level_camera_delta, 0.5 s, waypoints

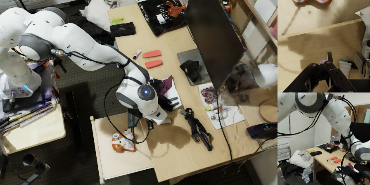R 47 1126 403, 7 100 1, -8 0 100, 43. Camera 1202, -1 89 45, 100 1 0

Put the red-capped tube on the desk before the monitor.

R594514528496502497501
